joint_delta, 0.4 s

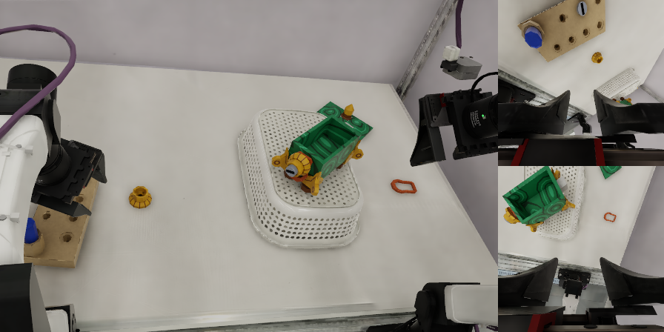R joints -5 61 80 -74 -9 -12, 219 -300 267, 56 11 -82, 18 -98 0, 90. L joints 3 60 56 -63 7 -65, 219 264 158, 39 -11 -92, 84 -37 40, 52. Camera -249 190 731, 66 -24 -71, -15 -97 19

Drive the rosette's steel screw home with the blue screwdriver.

R500500500500500500501 L700706641350416565501
